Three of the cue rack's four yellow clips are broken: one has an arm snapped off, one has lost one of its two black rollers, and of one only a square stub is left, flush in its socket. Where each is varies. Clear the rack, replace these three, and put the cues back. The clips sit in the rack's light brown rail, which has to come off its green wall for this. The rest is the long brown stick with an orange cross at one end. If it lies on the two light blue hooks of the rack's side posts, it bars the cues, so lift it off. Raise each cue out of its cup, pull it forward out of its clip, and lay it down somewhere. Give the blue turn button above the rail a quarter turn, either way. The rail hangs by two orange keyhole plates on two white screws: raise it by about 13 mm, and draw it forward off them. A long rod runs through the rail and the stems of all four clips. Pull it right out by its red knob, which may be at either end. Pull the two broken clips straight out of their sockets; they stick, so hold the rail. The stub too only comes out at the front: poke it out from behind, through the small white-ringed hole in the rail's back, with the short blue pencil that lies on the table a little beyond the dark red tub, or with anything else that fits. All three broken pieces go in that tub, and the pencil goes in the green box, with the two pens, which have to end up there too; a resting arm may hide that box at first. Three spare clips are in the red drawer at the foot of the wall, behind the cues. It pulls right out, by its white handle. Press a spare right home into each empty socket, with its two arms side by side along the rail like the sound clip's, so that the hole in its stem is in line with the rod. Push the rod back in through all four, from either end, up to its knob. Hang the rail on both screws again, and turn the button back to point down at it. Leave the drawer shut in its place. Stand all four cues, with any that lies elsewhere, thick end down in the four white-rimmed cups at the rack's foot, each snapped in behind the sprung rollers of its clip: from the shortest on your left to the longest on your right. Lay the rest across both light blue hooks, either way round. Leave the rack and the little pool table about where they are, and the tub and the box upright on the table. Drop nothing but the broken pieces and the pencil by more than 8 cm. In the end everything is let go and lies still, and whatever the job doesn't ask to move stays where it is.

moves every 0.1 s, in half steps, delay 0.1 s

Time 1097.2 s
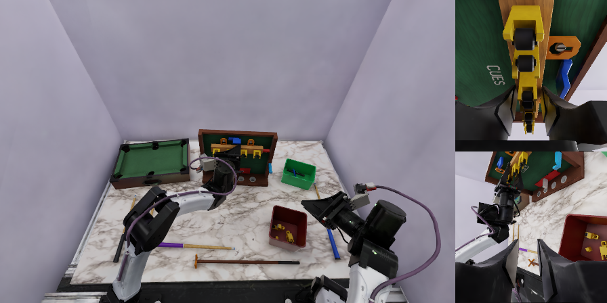C547 R564647335456525586555584504030 L513660404507501600499400502032

L493556499487498512490
L497532500493498508490
L499492502
L504458498509498492490
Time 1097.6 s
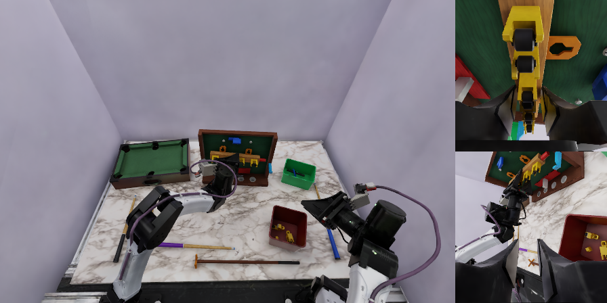C547 R564647335456525586555584504030 L511673404506512599508401512032

L507448498511500491490
L507450498511500491490
L506450500511500491490
L506452500511500491490
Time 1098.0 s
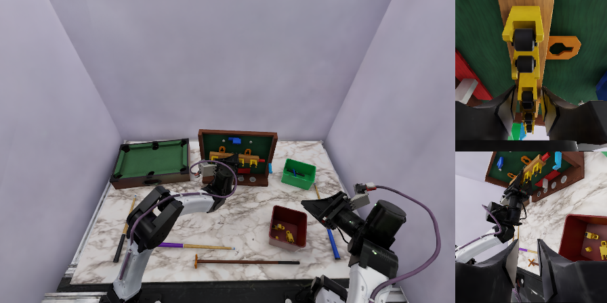C547 R564647335456525586555584504030 L510674404505512599509401512032

L506454500509500492490
L506458500508502494490
L504464498507502495490
L505472497505502497490
